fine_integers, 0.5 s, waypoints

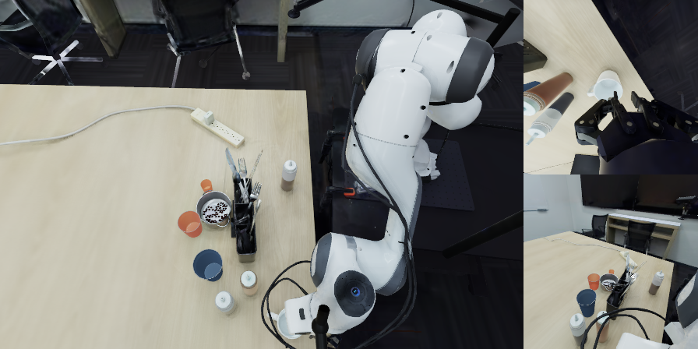R 277 599 125, 9 13 -99, -83 55 0, 35. Camera 390 642 982, 6 -49 -87, -99 -12 0
27733,59936,12497,-14184,26388,1108,3535

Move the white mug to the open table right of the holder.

28163,60658,6542,-14206,26392,1184,0
